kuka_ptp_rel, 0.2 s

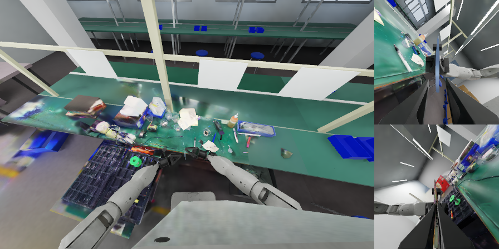R joints -10 -22 50 65 -73 -6 60, 444 66 134, 24 94 23, 57 6 -82, 6. L joints -2 35 -38 -71 71 6 66, 403 118 109, 32 -94 14, -56 -6 82, 36. Torso joints -79. Base. Camera 157 62 896, 56 0 -83, -2 -100 -1

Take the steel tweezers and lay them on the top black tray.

R: GRIP(0.0)
L: PTP_REL {A1 0.00, A2 -0.76, A3 -0.40, A4 -0.30, A5 -0.16, A6 0.00, A7 -0.56}
L: GRIP(36.9)
